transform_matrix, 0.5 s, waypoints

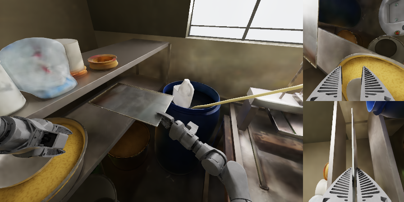R 563 -17 247, 76 65 8, 1 11 -99, 9. L 340 357 309, 51 7 -86, -86 13 -50, 59. Base. Camera 54 25 712, 81 0 -59, 0 -100 0
right matrix: 0.650 0.010 0.760 0.563 -0.756 0.108 0.645 -0.017 -0.075 -0.994 0.078 0.247; gripper: 0.009
left matrix: -0.081 -0.856 0.510 0.340 -0.989 0.133 0.067 0.357 -0.125 -0.499 -0.857 0.309; gripper: 0.059
base: 0.000 0.000 0.000

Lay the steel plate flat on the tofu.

right matrix: 0.444 0.045 0.895 0.414 -0.891 0.131 0.435 -0.212 -0.098 -0.990 0.098 0.226; gripper: 0.000
left matrix: -0.077 -0.856 0.512 0.341 -0.989 0.129 0.068 0.357 -0.124 -0.501 -0.856 0.310; gripper: 0.060
